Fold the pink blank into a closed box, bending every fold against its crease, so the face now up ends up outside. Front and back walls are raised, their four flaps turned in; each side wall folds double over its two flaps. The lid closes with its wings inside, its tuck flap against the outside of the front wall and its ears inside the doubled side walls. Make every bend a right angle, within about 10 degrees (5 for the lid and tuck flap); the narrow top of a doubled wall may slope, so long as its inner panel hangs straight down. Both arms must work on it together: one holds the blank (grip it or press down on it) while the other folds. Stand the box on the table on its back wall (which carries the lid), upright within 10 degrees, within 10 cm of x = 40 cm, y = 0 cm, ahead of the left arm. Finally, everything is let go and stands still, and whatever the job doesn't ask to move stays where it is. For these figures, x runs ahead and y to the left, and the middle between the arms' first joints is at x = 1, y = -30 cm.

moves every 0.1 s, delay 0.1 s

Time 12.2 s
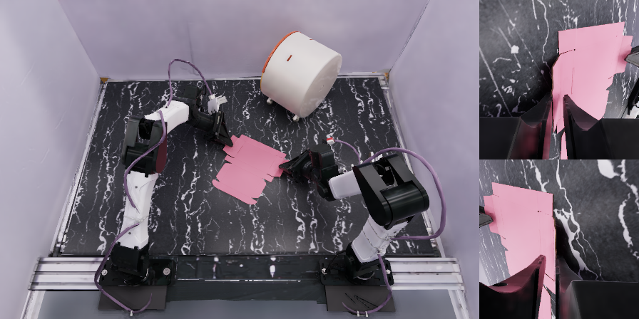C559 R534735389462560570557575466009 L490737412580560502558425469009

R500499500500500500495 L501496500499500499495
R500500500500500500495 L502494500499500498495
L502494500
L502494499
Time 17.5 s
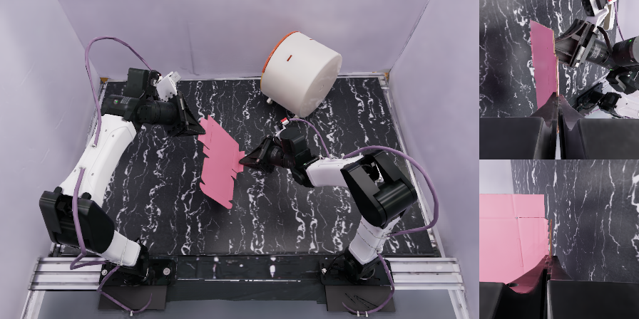C559 R496716384423544547550587501001 L473674383565564542572431492001

R459500495496494503499 L488490493493492506500
R461500495496497503499 L489493495494495505500
R464501497496499502499 L490496497494497505500
R474503501497500501499 L492501500495498505500
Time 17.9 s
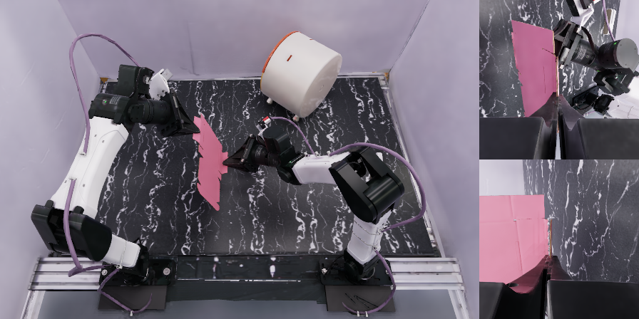C559 R484714381419542541547588502001 L470668380561566543574433498001

R477503503 L492502501496499504500
R481504504498501500499 L493504502496499504500
R481505503 L492506503496499504500
R485505505498502500499 L494506503496500504500
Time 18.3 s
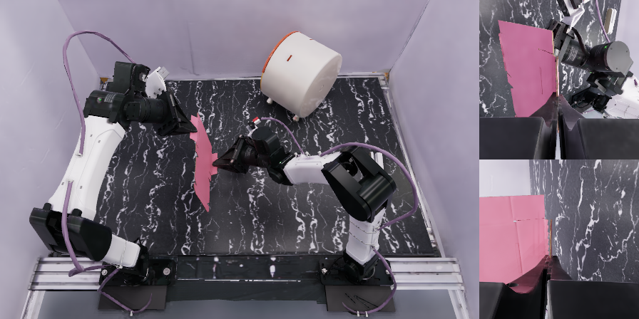C559 R478712380418541540545589502001 L469666379560567544575434499001

R487506505498502500499 L494507503496500504500
R489507506 L494508504496500504500
R489507506 L495509505496500504500
R489507507 L495509505497500504500
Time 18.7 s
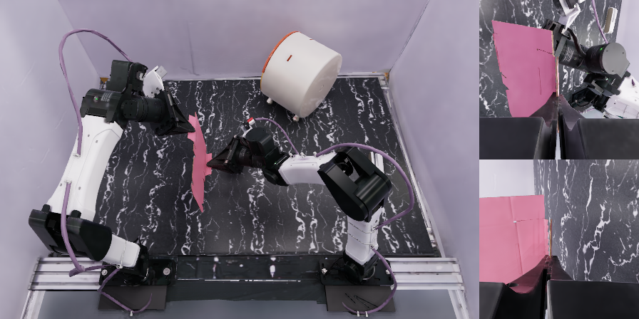C559 R474711380417540540544590502001 L468665378559567544575434499001

R489507507 L495509505496500504500
R491508507498502499499 L495509505496500504500
R494508507498502499499 L496510505496500503500
R497509507498502499499 L497511506496500503500
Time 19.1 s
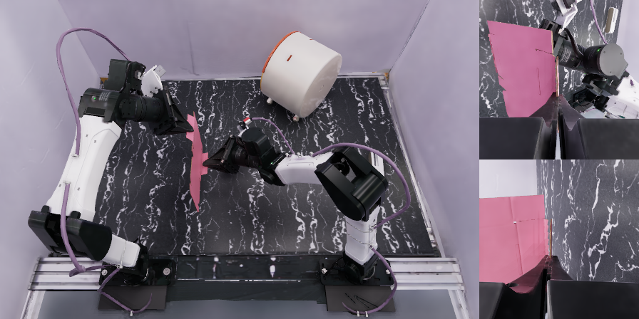C559 R471711380417539540544590502001 L467664378559568544576435498001

R497510506498502499499 L497512507496500503500
R497510506498502499499 L498512507496500503500
R498510506498502499499 L498511506496500503500
R498508506 L498509505497499502500
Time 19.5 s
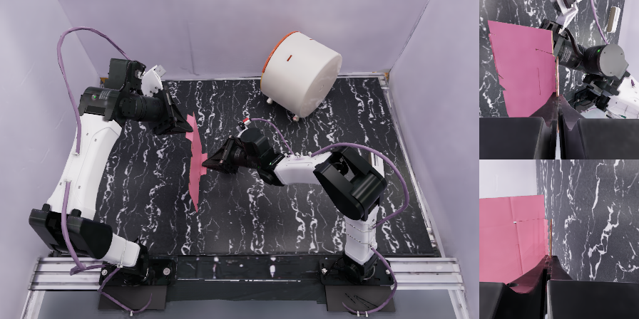C559 R471712380418540540544590501001 L467666379558569542577436499001

R499503504 L499505502
R499499503
R500498503
R500498503
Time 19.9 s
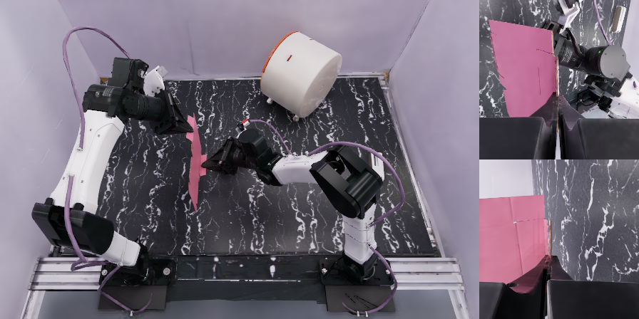C559 R470714380418541540544590500001 L467667379557571542578437500001

R500498502
R500498502
R501498502
R501498502
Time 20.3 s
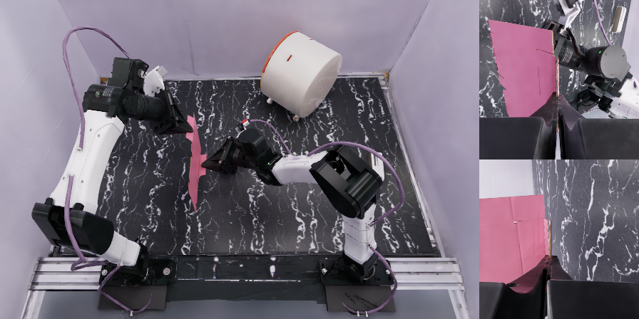C559 R470713380418541540544590500001 L467667379557571542578437500001

hold
hold
hold
hold
